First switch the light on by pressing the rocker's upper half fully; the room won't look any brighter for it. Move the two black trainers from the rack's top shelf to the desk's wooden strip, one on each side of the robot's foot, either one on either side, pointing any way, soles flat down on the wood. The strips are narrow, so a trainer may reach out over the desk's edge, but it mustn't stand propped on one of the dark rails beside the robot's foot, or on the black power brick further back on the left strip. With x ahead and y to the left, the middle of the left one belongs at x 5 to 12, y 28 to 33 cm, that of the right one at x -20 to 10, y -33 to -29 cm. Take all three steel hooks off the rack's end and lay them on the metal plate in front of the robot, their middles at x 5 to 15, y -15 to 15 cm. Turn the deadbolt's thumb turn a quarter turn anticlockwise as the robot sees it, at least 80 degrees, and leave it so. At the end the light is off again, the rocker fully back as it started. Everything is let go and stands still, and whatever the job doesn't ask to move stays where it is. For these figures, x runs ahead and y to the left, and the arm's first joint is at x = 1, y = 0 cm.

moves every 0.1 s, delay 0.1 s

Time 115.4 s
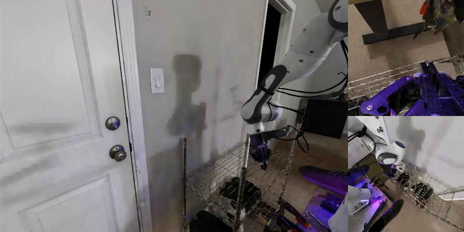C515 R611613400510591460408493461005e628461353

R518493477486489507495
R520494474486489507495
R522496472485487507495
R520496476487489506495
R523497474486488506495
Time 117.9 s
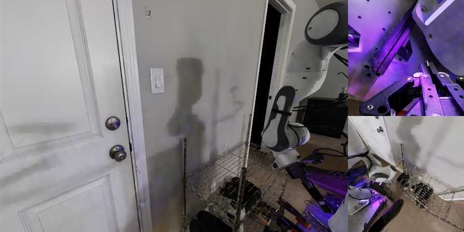C515 R640623351526564428441451436005e625466364

R502511501
R502511501
R501510502
R500508504499502502495
R499506506499502502495
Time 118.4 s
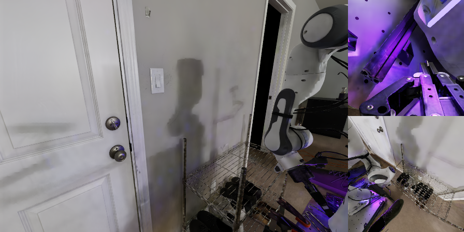C515 R641625349526564428441451436005e624467366

R498505508500502502495
R497505509500502502495
R497505509500502502495
R497504508500503502495
R497504507
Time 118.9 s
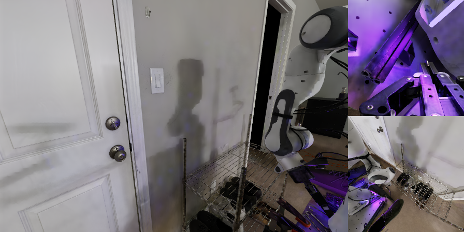C515 R641626349525564428441451436005e624468367

R498503505
R498502503
hold
hold
R499499499
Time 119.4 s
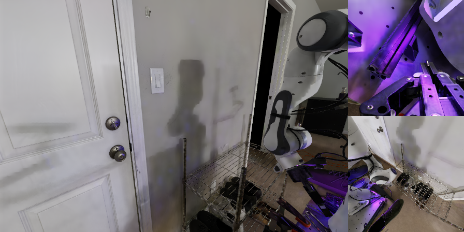C515 R641627351523564427440450437005e624469369

R500498499
R500498499
R500498499
R500498499
R500498499
R500498499
R500498499
R500498499500500500514
R500498499500500500514
R500498499500500500514
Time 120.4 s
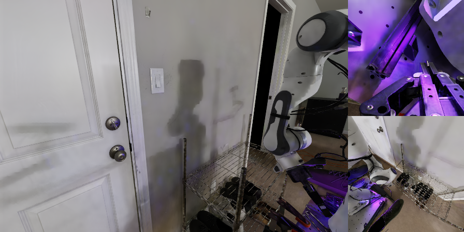C515 R641627351523564427441450437010e624469369

R500498499
R500498499
R500498499
R500498499
R500498499
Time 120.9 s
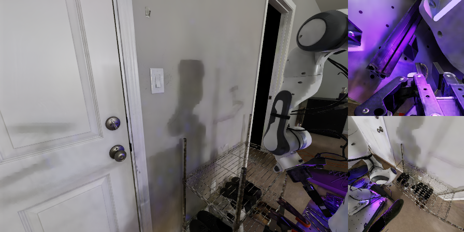C515 R641627351523565427441450437019e624469368

hold
hold
hold
hold
hold
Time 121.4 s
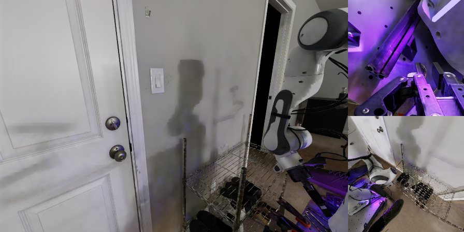C515 R640627350523565427441450437019e625468367

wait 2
R497486511
R494471522
R490459533
R489452542
R483454545508499498500
R478458545512499497500
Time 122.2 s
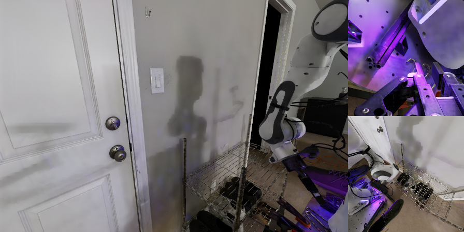C515 R637616357522564426441449438019e628464359

R472467541517498496500
R469474537519498496500
R470480531518498496500
R469483530519498496500
R469484531520499495500
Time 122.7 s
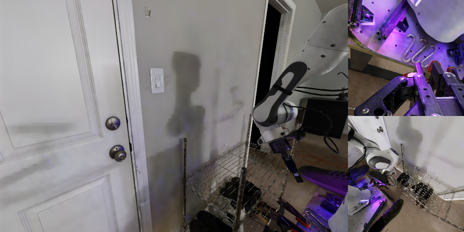C515 R626605371524576440440463429019e634458343

R471487531520499496500
R468488534521499496500
R466488536522499497500
R467489535521499497500
R465489536521498497500
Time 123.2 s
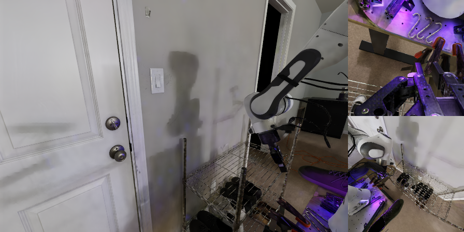C515 R614598380527587458439482423019e638456333

R463488537522498497500
R464490535520498498500
R461489534520498498500
R459488534521498499500
R461489531519498499500
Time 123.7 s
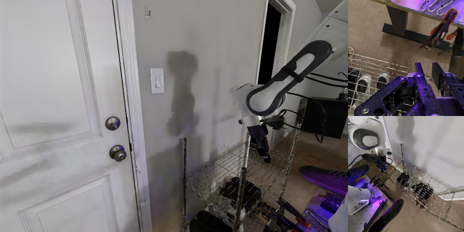C515 R603593389531593480440503420019e639456328

R458489529519498501500
R455488527520498502500
R457489525518498502500
R454488522518497503500
R451488521518497504500
